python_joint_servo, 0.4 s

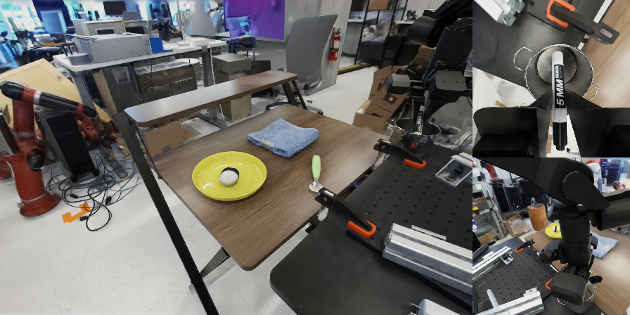R joints -32 116 86 -57 2 -149, 333 -214 123, 4 -7 -100, 89 46 0, 13. Camera 210 459 371, 66 -51 -56, -63 -77 -4
arm.servo_j([-0.552, 2.023, 1.509, -0.987, 0.041, -2.605])
arm.gripper.move(0.013)

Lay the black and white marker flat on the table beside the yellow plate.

arm.servo_j([-0.416, 1.890, 1.538, -1.074, -0.005, -2.306])
arm.gripper.move(0.000)
